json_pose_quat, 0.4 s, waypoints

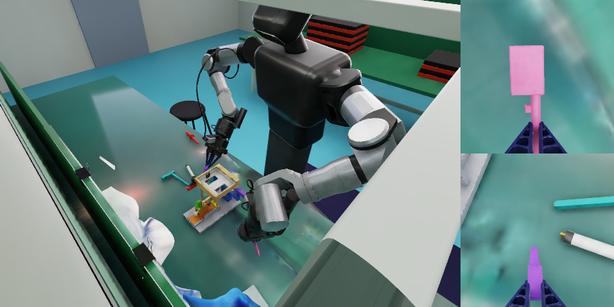R 299 -168 55, 69 33 -64, 38 -92 -7, 11. L 350 286 112, -8 -24 -97, -94 33 -1, 7. Camera 644 618 871, -39 -65 -65, -86 51 0
{"right": {"position": [0.299, -0.168, 0.055], "rotation": [0.115, -0.891, -0.159, -0.410], "gripper": 0.011}, "left": {"position": [0.350, 0.286, 0.112], "rotation": [0.102, 0.572, -0.810, 0.077], "gripper": 0.007}}

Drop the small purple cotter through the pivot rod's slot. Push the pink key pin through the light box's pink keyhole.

{"right": {"position": [0.320, -0.158, 0.088], "rotation": [0.106, -0.963, -0.158, -0.192], "gripper": 0.000}, "left": {"position": [0.332, 0.187, 0.234], "rotation": [0.096, 0.662, -0.738, 0.084], "gripper": 0.000}}
